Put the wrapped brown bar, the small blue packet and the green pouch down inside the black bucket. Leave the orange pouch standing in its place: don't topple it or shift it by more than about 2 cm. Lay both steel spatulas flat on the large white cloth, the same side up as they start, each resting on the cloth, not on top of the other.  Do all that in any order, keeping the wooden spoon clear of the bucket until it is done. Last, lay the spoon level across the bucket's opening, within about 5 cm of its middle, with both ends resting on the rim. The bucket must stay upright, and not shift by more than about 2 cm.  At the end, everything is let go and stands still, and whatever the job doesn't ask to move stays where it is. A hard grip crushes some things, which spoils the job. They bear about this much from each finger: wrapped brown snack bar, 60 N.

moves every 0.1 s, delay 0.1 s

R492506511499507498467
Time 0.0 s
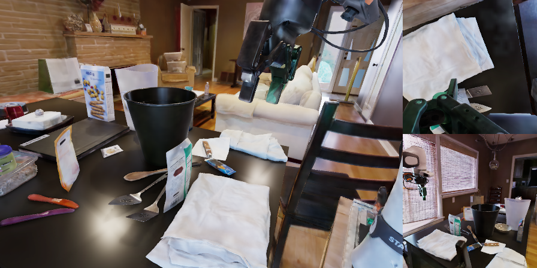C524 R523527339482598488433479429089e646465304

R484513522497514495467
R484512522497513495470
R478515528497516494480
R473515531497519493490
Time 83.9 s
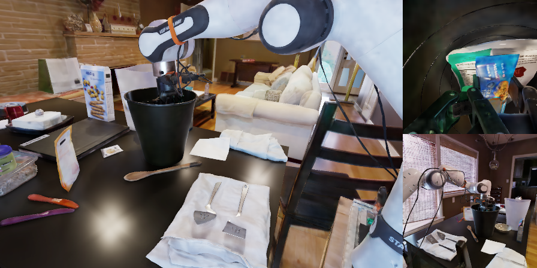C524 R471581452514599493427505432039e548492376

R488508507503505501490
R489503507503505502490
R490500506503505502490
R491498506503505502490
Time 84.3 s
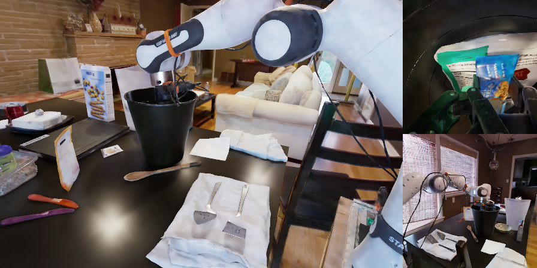C524 R469587453514599492427505432039e546497377

R491496506503505501490
R492496505503505501490
R492497505503505501490
R493498504503505501490
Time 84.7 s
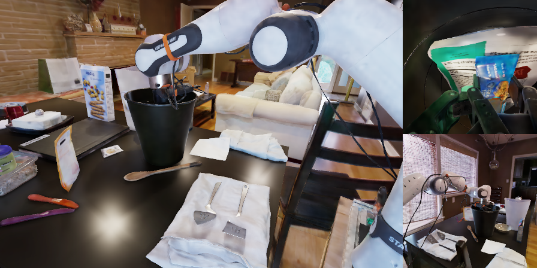C524 R468589453514599493427505432039e545499377

R494497504503505501490
R495496504503505501490
R496494504502505501490
R497494504502505501490
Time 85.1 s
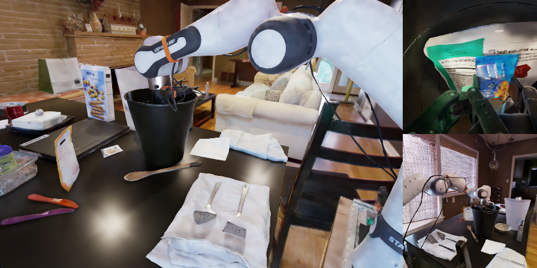C524 R467590453513599493427505432039e545500378

R497494504502505501490
R498493503502505500490
R498493503502504500490
R499494503502503500490
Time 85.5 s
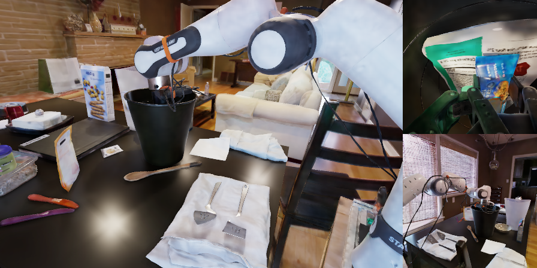C524 R467590453513599493424505435039e545501378

R500495503
R501496503
R501496502
R501497502
